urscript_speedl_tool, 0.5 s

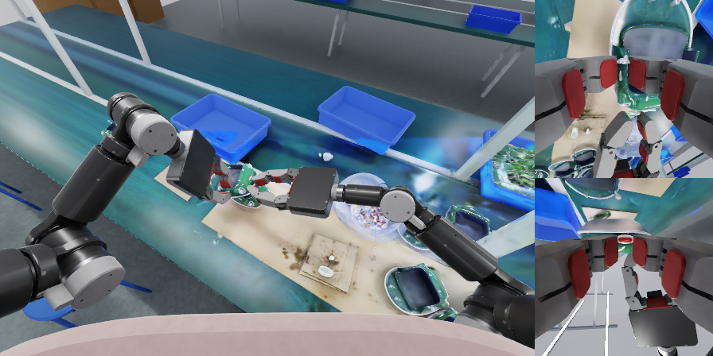R -41 610 443, -85 38 36, -38 3 -92, 21. L -126 636 437, 28 93 22, 16 -27 95, 14. Base. Camera 808, 1 79 61, 100 -1 0

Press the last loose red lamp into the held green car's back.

speedl(in_tool([0.001, 0.000, 0.026, 0.00, 0.00, -0.01]), a=5) # right
rq_move(206) # right
speedl(in_tool([0.000, 0.000, 0.000, 0.00, 0.00, 0.00]), a=5) # left
rq_move(222) # left
set_base([0.000, 0.000, 0.000])
